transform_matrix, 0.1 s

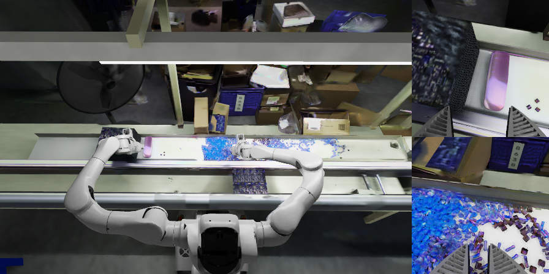R 632 -151 61, 57 8 -82, 14 -99 0, 23. L 552 471 186, 46 10 -88, 20 -98 -1, 71. Camera -174 41 1381, 56 0 -83, 0 -100 0
right matrix: 0.811 0.137 0.569 0.632 0.110 -0.991 0.082 -0.151 0.575 -0.004 -0.818 0.061; gripper: 0.023
left matrix: 0.864 0.200 0.462 0.552 0.173 -0.980 0.099 0.471 0.472 -0.006 -0.882 0.186; gripper: 0.071

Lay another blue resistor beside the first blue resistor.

right matrix: 0.832 0.053 0.552 0.630 0.045 -0.999 0.028 -0.209 0.552 0.002 -0.834 0.056; gripper: 0.025
left matrix: 0.864 0.200 0.462 0.552 0.173 -0.980 0.099 0.471 0.472 -0.006 -0.881 0.186; gripper: 0.072
